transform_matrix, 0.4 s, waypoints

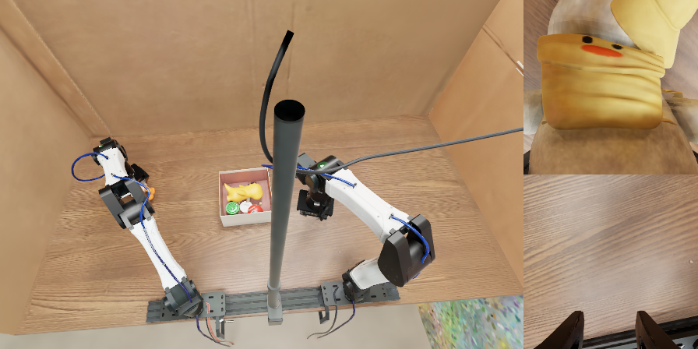R 211 -138 176, 0 0 -100, -30 -95 0, 32. L 446 493 44, 5 2 -100, 69 -73 2, 68. Camera -163 38 988, 55 -3 -83, -8 -100 -2
right matrix: 0.955 -0.297 -0.002 0.211 -0.297 -0.955 -0.002 -0.138 -0.001 0.003 -1.000 0.176; gripper: 0.032
left matrix: 0.726 0.687 0.047 0.446 0.686 -0.727 0.020 0.493 0.048 0.018 -0.999 0.044; gripper: 0.068

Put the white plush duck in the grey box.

right matrix: 0.955 -0.296 -0.001 0.212 -0.296 -0.955 -0.001 -0.138 0.000 0.001 -1.000 0.176; gripper: 0.033
left matrix: 0.756 0.653 0.058 0.428 0.652 -0.758 0.025 0.410 0.061 0.019 -0.998 0.108; gripper: 0.028
